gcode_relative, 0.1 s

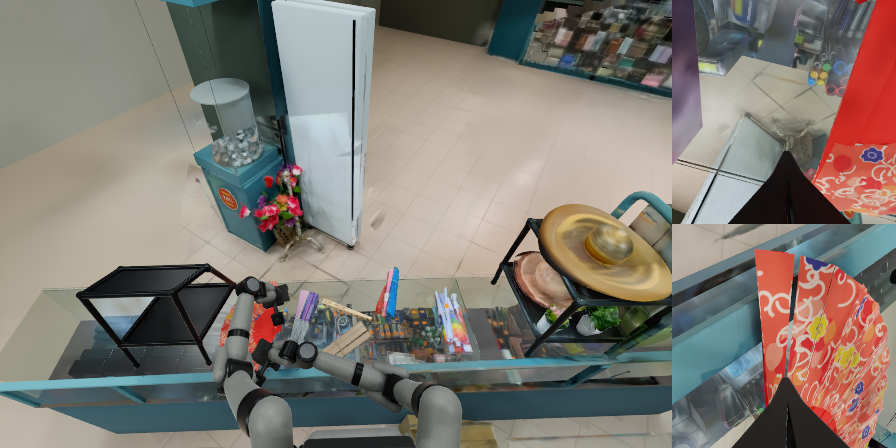R 345 297 31, 12 54 -83, 34 76 55, 0. L 571 237 33, 29 -14 -95, -15 97 -19, 0. Camera -74 32 1166, 68 -2 -73, -4 -100 -1

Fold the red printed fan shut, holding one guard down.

G4 P0
